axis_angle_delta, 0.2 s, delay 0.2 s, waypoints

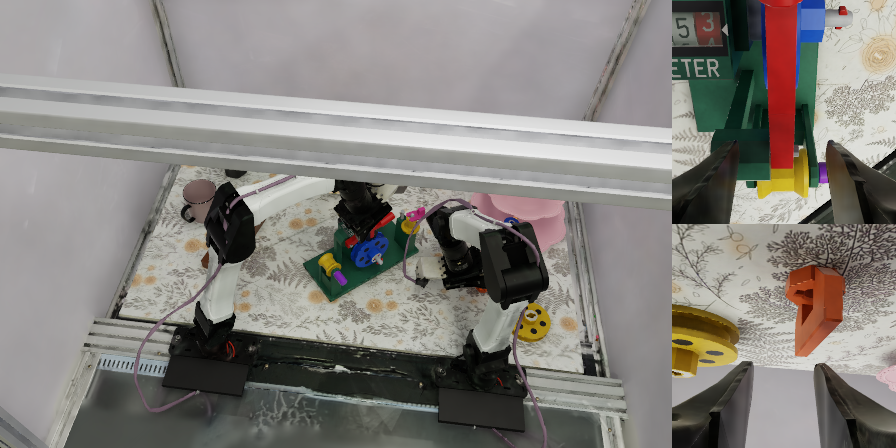R 232 -306 62, 3 -35 -94, 98 19 -4, 32. L 250 1 183, 22 -27 -94, -75 -66 2, 44. Camera -585 -59 1262, 62 8 -78, 13 -99 0

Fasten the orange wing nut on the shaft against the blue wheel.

right position: 1.5 0.2 0.4; rotation: 0.39 -0.92 0.00 2.4; gripper: 3.2
left position: 0.0 0.0 -0.1; rotation: -0.46 0.80 0.39 0.1; gripper: 4.5
